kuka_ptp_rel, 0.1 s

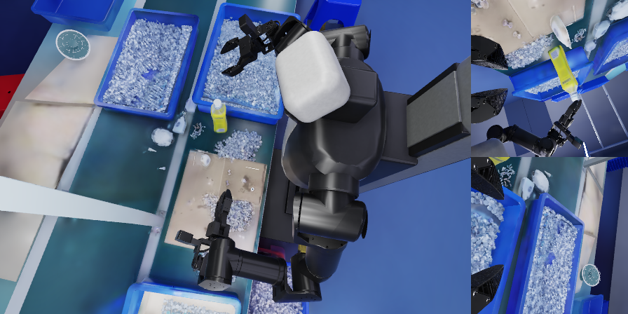R joints 18 -7 -28 -154 19 71 59, 381 -344 219, 80 19 -57, 25 -97 3, 92. L joints 11 27 13 -120 3 85 -104, 254 166 163, -1 -98 -22, -39 -20 90, 27. Camera 192 299 1047, 6 -30 -95, -98 -19 0

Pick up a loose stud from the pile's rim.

L: PTP_REL {A1 0.19, A2 0.45, A3 0.84, A4 1.51, A5 2.63, A6 0.48, A7 0.00}
L: GRIP(27.9)
